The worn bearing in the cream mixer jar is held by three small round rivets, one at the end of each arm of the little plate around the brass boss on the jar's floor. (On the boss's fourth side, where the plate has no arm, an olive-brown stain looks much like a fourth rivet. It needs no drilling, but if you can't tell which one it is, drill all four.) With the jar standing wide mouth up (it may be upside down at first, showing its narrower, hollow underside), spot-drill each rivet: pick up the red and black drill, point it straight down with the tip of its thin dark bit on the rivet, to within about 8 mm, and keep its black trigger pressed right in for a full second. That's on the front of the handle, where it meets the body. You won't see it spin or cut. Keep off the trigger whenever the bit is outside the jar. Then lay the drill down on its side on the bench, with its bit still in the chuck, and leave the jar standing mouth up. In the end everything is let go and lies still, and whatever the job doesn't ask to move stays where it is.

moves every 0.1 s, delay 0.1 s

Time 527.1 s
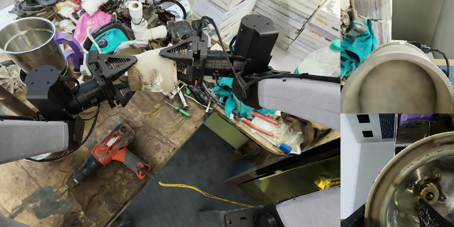C564 R496583327401510514509599496045 L483594326584501554500400502091

R499488510505503501500
R499488510505503501500
R499489509504503501500
R499492506503502501500
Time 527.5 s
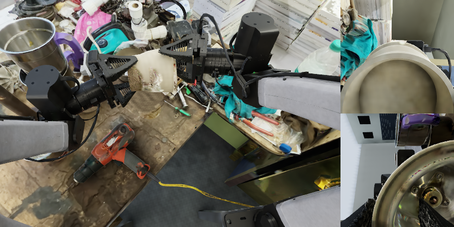C564 R495582328402509516509600498045 L483594326584501554500400502091

R499496503
hold
hold
hold
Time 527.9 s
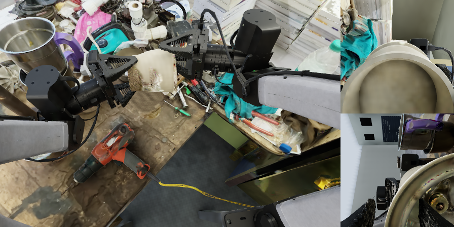C564 R495580329402508517508600500045 L483594326584501554500400502091

hold
R500500500500500500460
R500500500500500500460
R500500500500500500477
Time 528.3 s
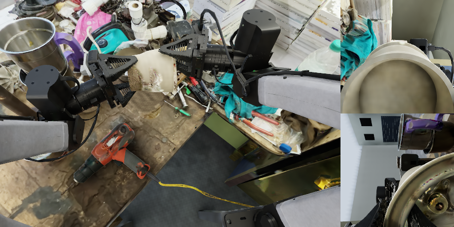C564 R495581330402508517508600499021 L483594326584501554500400502091

R500499499500499500483 L500502499
R500499499500499500483 L501502499
R500499499500500500483 L501502499
L500502499
L500502499
L500502499
L500502499
L500502499
L500502499
L500502499
L500502499
hold
L500502499
L500502499
L500502499
L500502499
hold
hold
L501502499
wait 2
L500501499500500500514
hold
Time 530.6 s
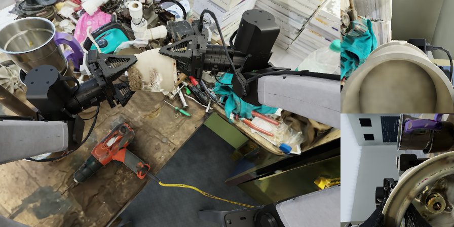C564 R495581330402509517508600498018 L483594326584501554500400502091

hold
R501498500
R501498500
R501498500
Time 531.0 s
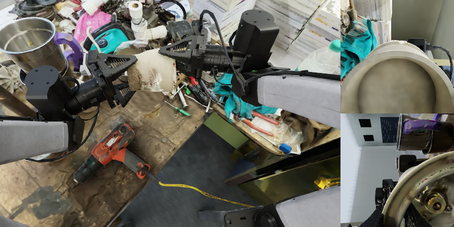C564 R495581330402509518509600498018 L483594326584500554500400502094

R501498500 L488501499
R501498500 L475502497
R508499501502499498490 L466502493
R514501502503498497490 L462503491
R506505500506495490490 L469506483498499505500
R497505500511493485490 L475508476496498511500
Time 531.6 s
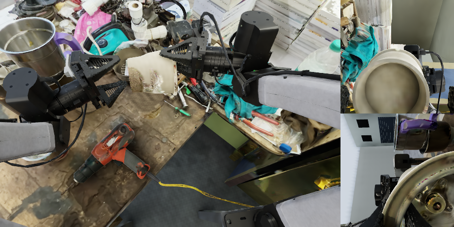C564 R496583330402512518511599497018 L472594325582500557500400501094

R487506497514490481490 L479511469493495516500
R484514495514490479490 L480517467490493518500
R481524491511490476490 L480530465486491518500
R481531492509490475490 L479539464482489517500
